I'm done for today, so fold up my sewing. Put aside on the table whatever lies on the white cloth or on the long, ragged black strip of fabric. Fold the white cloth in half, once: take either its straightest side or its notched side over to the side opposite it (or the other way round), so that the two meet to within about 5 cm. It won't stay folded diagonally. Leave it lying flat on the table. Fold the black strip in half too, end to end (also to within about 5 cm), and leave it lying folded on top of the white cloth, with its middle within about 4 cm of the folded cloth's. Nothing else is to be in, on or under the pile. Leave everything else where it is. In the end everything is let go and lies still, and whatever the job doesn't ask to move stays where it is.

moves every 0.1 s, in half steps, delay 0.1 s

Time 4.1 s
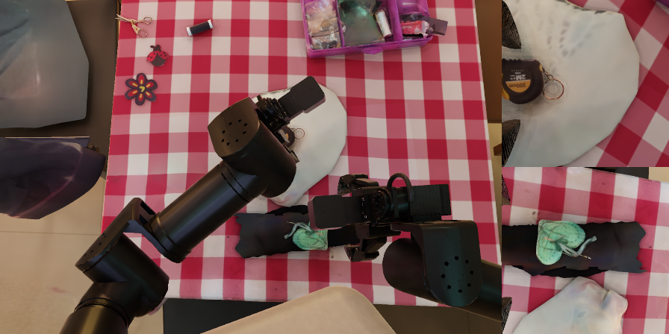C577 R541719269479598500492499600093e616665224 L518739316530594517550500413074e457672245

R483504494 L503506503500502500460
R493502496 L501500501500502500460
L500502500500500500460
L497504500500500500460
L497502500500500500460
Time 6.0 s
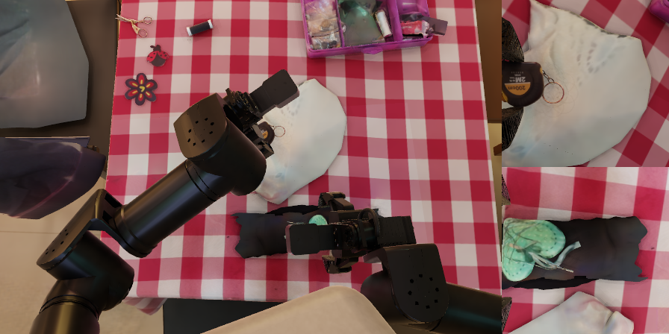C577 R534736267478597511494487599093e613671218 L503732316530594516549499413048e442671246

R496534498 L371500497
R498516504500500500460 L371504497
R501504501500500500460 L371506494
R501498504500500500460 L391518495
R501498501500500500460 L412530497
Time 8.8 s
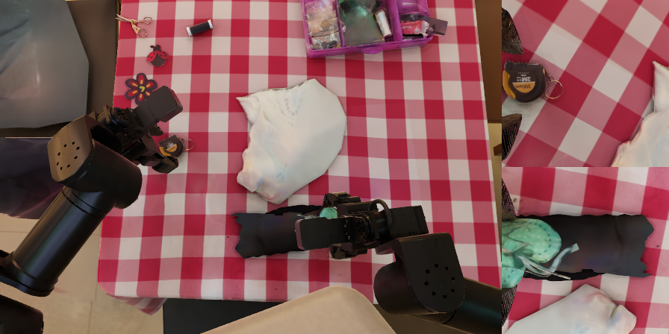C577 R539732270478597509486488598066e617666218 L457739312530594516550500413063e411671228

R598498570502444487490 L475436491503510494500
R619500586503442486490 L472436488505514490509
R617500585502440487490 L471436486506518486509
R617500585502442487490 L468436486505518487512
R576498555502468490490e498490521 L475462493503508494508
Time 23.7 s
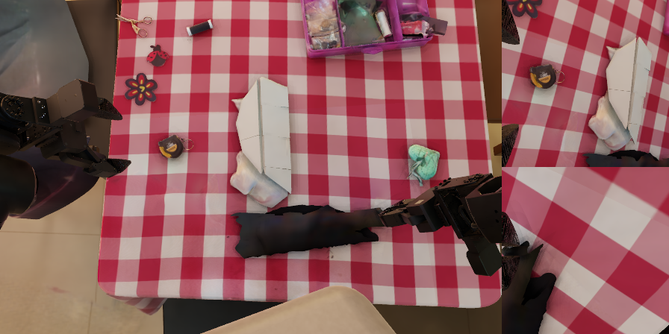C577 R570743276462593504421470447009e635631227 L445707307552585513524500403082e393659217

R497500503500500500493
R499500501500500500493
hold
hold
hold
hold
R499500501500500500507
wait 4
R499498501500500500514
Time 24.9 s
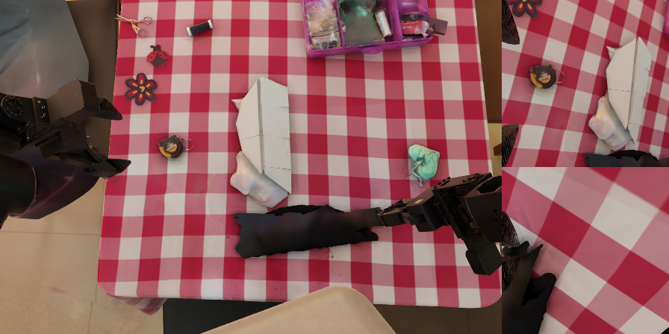C577 R569744276463593504421470447009e634631227 L445707307552585513524500403082e393659217

R499498501500500500509
R500500500501500501506
hold
R504502496
hold
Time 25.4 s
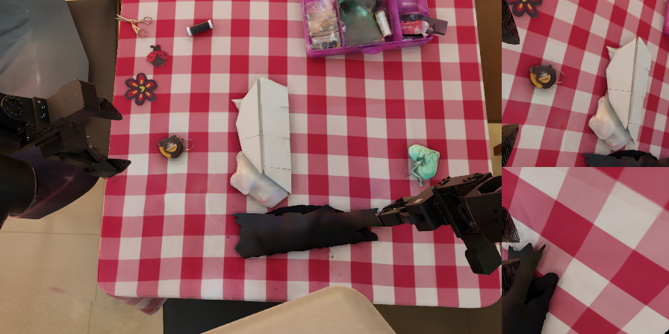C577 R569743277462592504421470447017e634631227 L445707307552585513524500403082e393659217

hold
R501500499500500500511
R500500500500500500511
R500500500500500500508
hold
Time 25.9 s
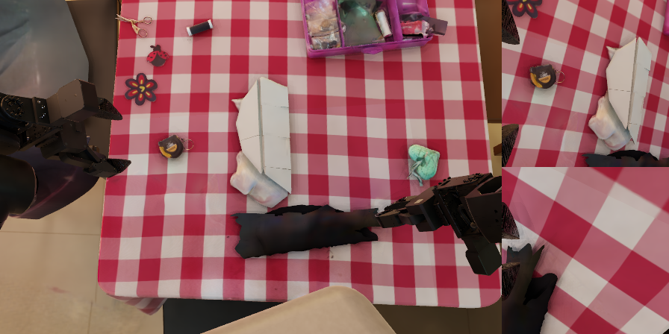C577 R569743276462592504421470447025e634631227 L445707307552585513524500403082e393659217

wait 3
R500502500
R500506500
R499504499500500500473
R499502499500500500473
R497502500500500500482
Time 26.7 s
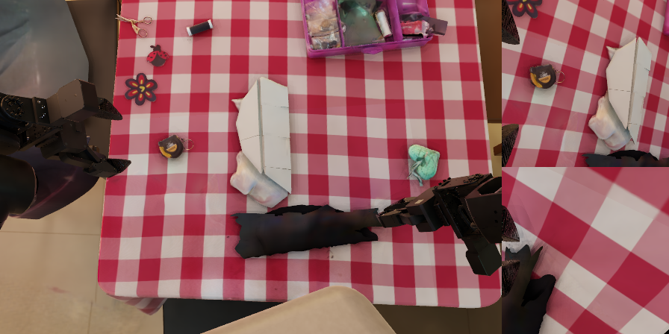C577 R569744276462592504421470447014e634631227 L445707307552585513524500403082e393659217

R497502500500500500492
R497500500500500500492
R497500500499500501492
hold
hold
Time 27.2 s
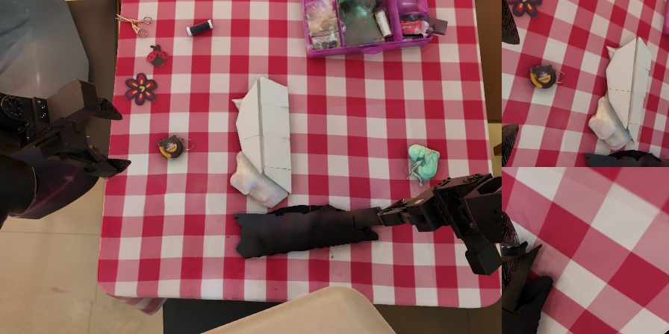C577 R569744276462592504421470447009e634631227 L445707307552585513524500403082e393659217

hold
hold
R500490500497500497492
R500482500495500494492
R501460504490504490492
R500440508485506487492
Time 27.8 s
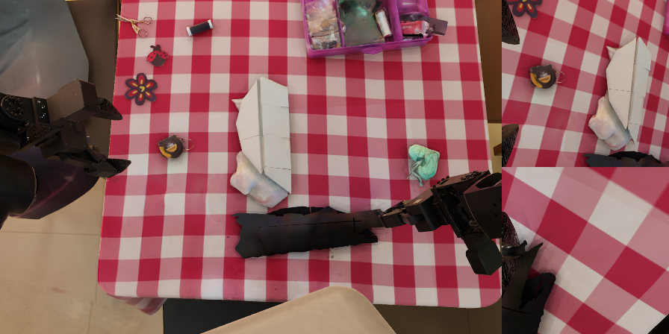C577 R569742274465594499419470449009e634631229 L445707307552585513524500403082e393659217

R499420517486508485493
R502408520486510485493
R507394516488516487493
R507384516492520491493
R512380508492520491493
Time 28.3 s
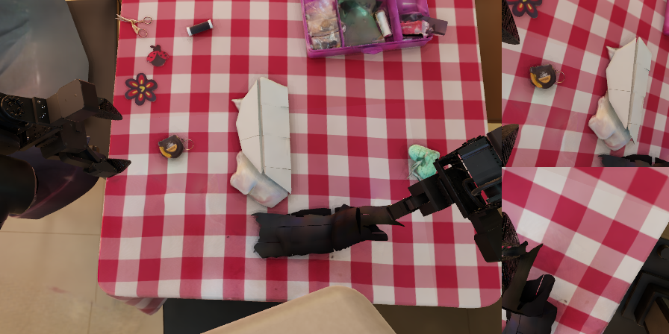C577 R569719274476596487411473462009e631628236 L445707307552585513524500403082e393659217

R517380506490522490492
R517386506493520493492
R515392505499518496492
R517396503502516496493
R515398502502514496493
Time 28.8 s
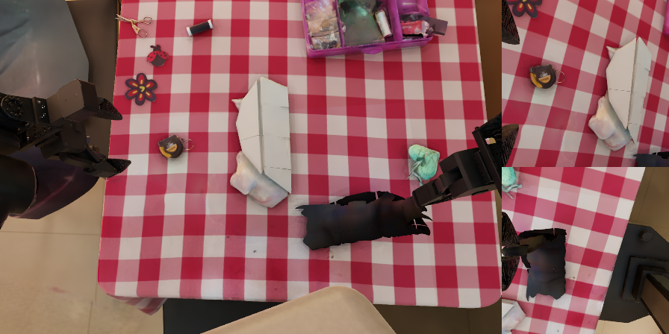C577 R572689274479597484405477480009e634619233 L445707307552585513524500403082e393659217

R513416502503512497493
R510430502501510499493
R508452503501508499493
R505470506503506500493
R506484503
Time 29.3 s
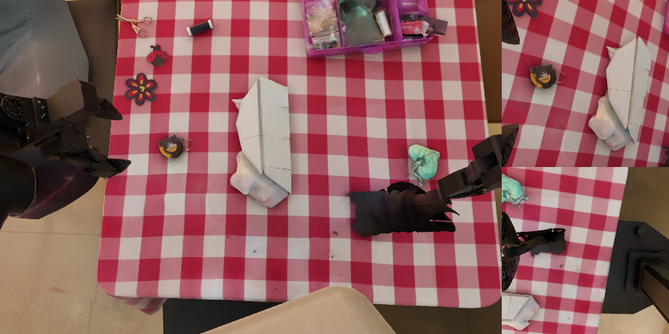C577 R574671274480597486403478489009e636615229 L445707307552585513524500403082e393659217

R504492502
R501498501
R503498503
R503498503
R503498503
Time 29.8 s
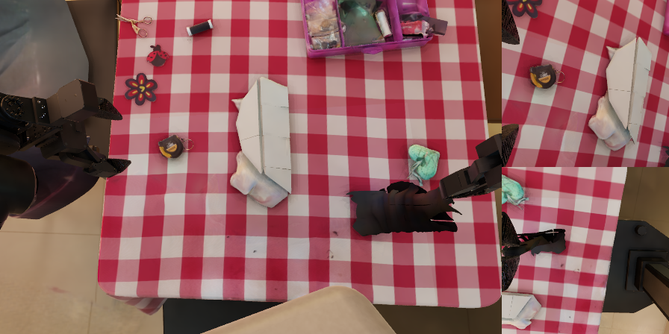C577 R574670274480597487403478490009e636614228 L445707307552585513524500403082e393659217

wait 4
R499494501
R497490500
R490480504501502501493
R484474507
R478470515504504502493
R472470523504504502493
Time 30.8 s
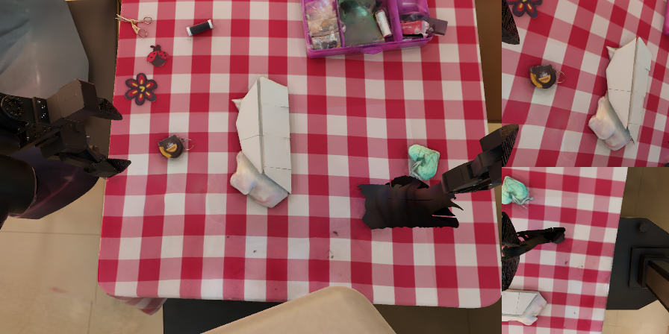C577 R573666276479597488403478492009e636614229 L445707307552585513524500403082e393659217

R463472534506506503493
R456476544504508504493
R446484553503508503493
R436492560503508503493
R424496562500506503493
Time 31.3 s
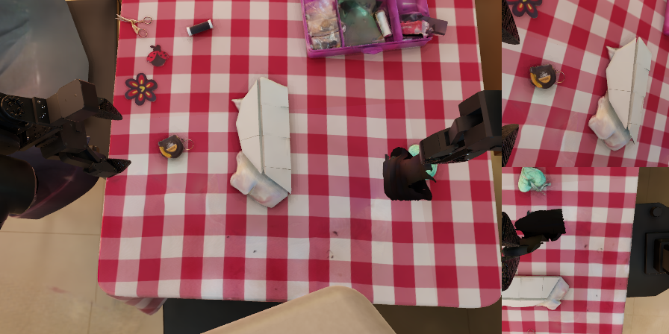C577 R562660287476597493403476499009e631613239 L445707307552585513524500403082e393659217

R420498564500508503493e452486572
R417498561500508503492e450484566
R423500558500508500493
R419502548499506501492
R419504540500506503493
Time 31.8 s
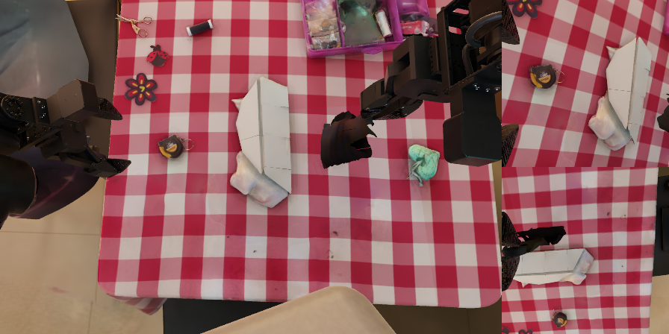C577 R541659303473596496404474507009e620611255 L445707307552585513524500403082e393659217

R420504531
R421504521500502503493
R419506513498504507492
R418508508497504508493
R411516510494508517493
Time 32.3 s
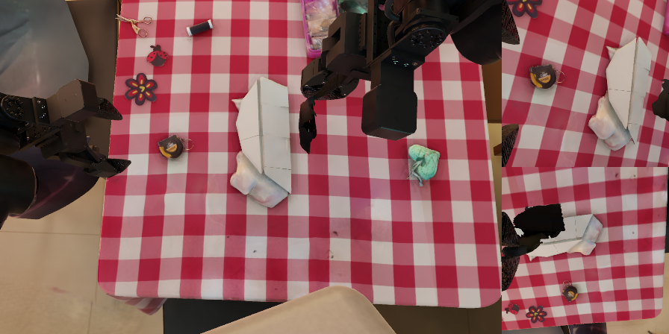C577 R521660310469595497405469512009e608611265 L445707307552585513524500403082e393659217

R403522516492510524492
R409536519491512525493
R409544519491512525493
R416554518491510522493e460562516
R415556517492510521493e456566514
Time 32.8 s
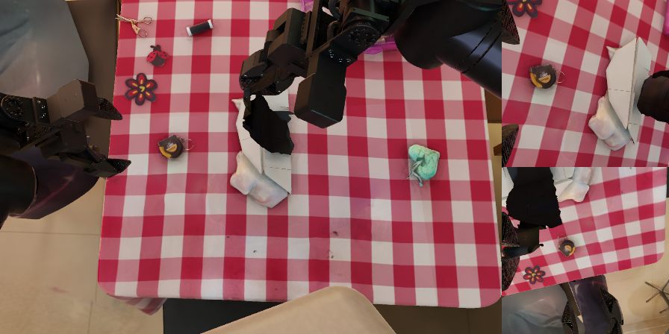C577 R497667316449586496416451523009e599618271 L445707307552585513524500403082e393659217

R419566510492508521493
R429576506492506518492
R459592500495502513493
R480604494497498506492
R523596492499490496492
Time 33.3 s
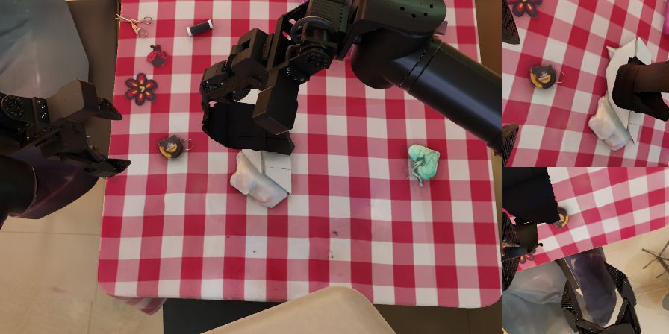C577 R481685320436577496426440529009e590632272 L445707307552585513524500403082e393659217

R553582492500482489492e485530495
R581556501502476485492e487514501
R589534499502472485492
R589534507512468483492
R588548506518462481492
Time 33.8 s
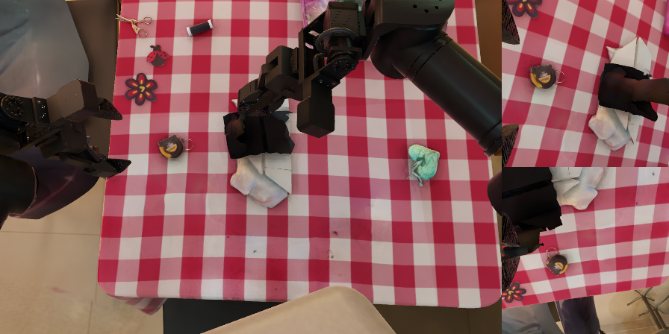C577 R496700318445582486416447513009e587636272 L445707307552585513524500403082e393659217

R579560503523462481492
R572568504528464483492
R551562499527470488492
R534552496527474494492
R517548492527482502492
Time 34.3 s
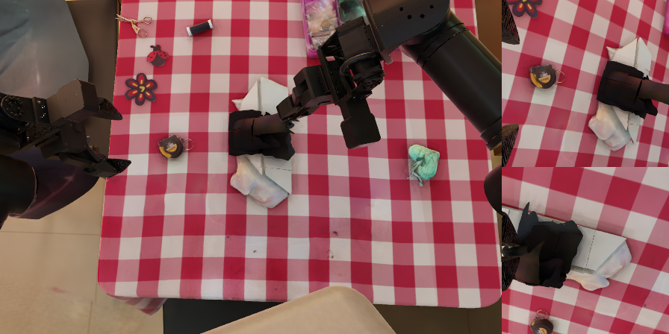C577 R518717320464593494411464471009e587636272 L445707307552585513524500403082e393659217

R512548492527488508492
R508542488521492508492
R503534486517494506492
R498520489508494503492
R500510489
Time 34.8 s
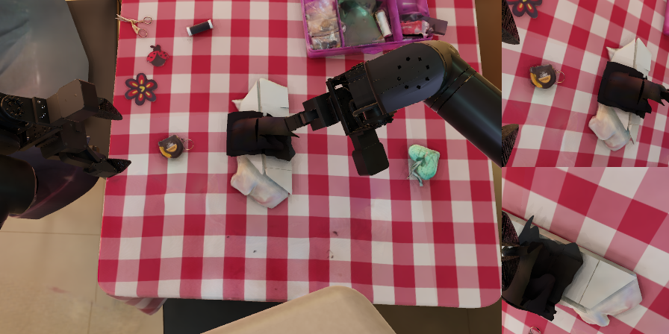C577 R521726321460591510416468457009e599642265 L445707307552585513524500403082e393659217

R496502493e497510497
R497502494e497510497
R496504493
R497504494
R497504494
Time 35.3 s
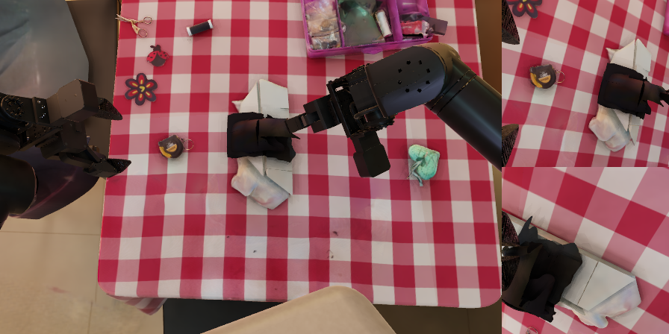C577 R521726320460591510416468456009e599644264 L445707307552585513524500403082e393659217

R499504496
R499502496
hold
hold
hold
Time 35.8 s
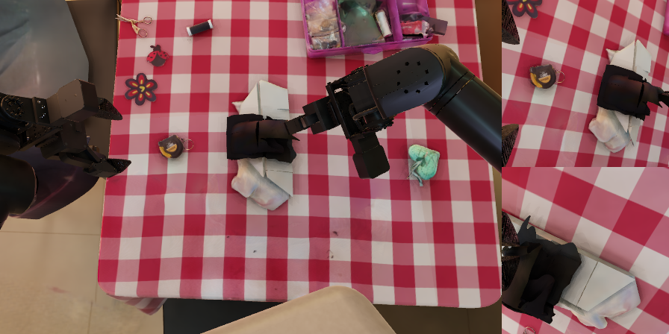C577 R521727319460591510416468455009e599644264 L445707307552585513524500403082e393659217

R500500500500500500520
R500500500500500500520
R500500500500500500516
R500498503500502500507
hold
hold
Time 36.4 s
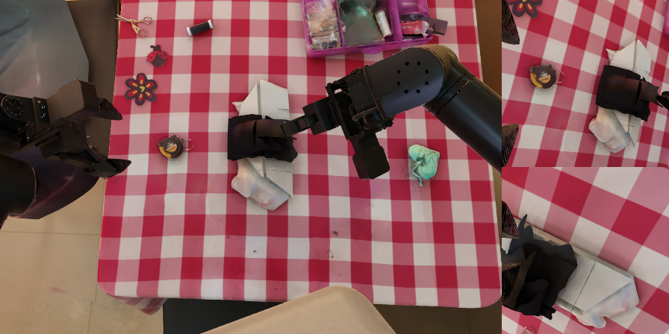C577 R521727319460591509416468456027e599644264 L445707307552585513524500403082e393659217

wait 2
R506486500
R510472499
R521454499
R528442498
R542440499503500500515
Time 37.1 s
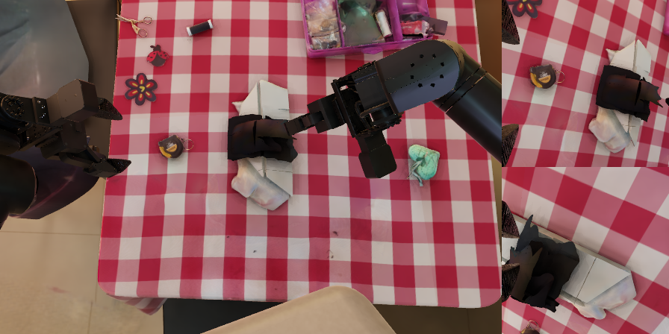C577 R523720318460591509416467456027e602641263 L445707307552585513524500403082e393659217

R551444496503500500515
R568438491501500499528
R575430490500500500521
R560446496503502500520
R538466500503502500511
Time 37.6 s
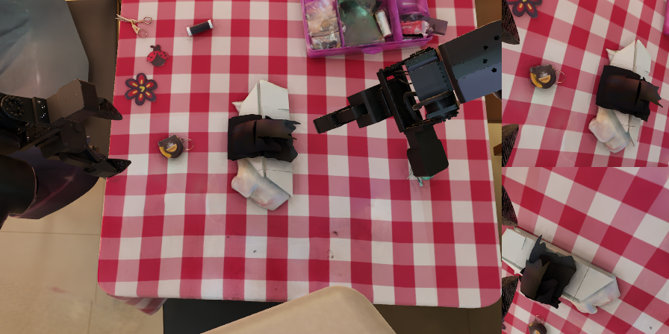C577 R537705316460591509416467456056e613634258 L445707307552585513524500403082e393659217

R516486496500500500506
R507494502
hold
hold
hold
